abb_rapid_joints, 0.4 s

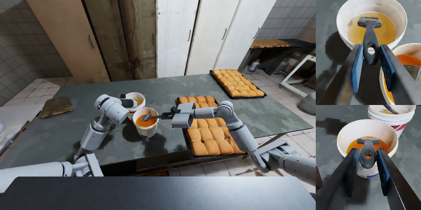R joints -58 75 63 -102 59 70 -27, 471 -37 235, 35 77 -53, 91 -41 0, 21. L joints -116 -110 139 -108 27 109 -37, 550 193 251, 68 0 -73, 0 -100 0, 21. Torso joints 283. Base. Camera 60 0 743, 71 0 -71, 0 -100 0
T_ROB_R: MoveAbsJ [-58.3,74.6,62.7,-102.4,58.6,70.0,-27.0], vmax, fine, tool0;
T_ROB_R: g_MoveTo 21.4;
T_ROB_L: MoveAbsJ [-116.0,-109.9,138.6,-108.2,27.5,109.1,-36.6], vmax, fine, tool0;
T_ROB_L: g_MoveTo 20.7;
Set_torso [282.9];
Set_base [0.0,0.0,0.0];

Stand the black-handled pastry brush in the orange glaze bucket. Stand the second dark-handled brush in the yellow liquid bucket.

T_ROB_R: MoveAbsJ [-43.3,81.6,58.0,-91.5,54.0,85.5,-22.2], vmax, fine, tool0;
T_ROB_R: g_MoveTo 0.0;
T_ROB_L: MoveAbsJ [-129.1,-108.7,128.9,-96.3,7.8,114.1,-35.9], vmax, fine, tool0;
T_ROB_L: g_MoveTo 0.0;
